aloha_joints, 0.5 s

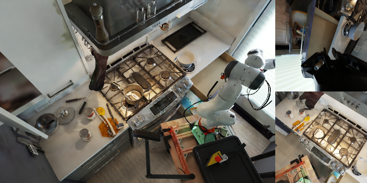R joints -37 15 -25 -120 48 124 -41, 378 -443 196, 45 23 -86, 66 57 50, 30. Camera -321 627 1531, 47 -11 -88, -24 -97 0
[-0.637, 0.267, -0.430, -2.089, 0.839, 2.161, -0.723, 0.34]

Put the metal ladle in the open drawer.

[-0.601, 0.170, -0.436, -2.176, 0.785, 2.225, -0.672, 0.33]
